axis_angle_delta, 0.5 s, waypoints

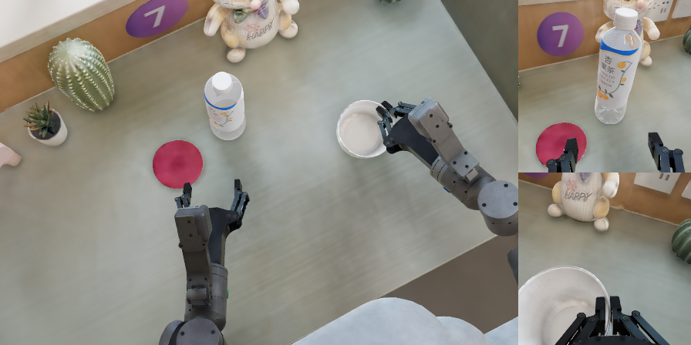R 371 -294 121, 90 16 -41, 25 -95 18, 5. L 372 13 146, 83 -43 -35, -41 -90 14, 72. Camera 146 47 1149, 21 -11 -97, -45 -89 0

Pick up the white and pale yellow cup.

right position: -0.8 13.4 1.5; rotation: -0.48 -0.55 0.69 34.4; gripper: 0.0
left position: 0.0 0.0 0.0; rotation: 0.52 -0.83 -0.20 0.1; gripper: 7.2
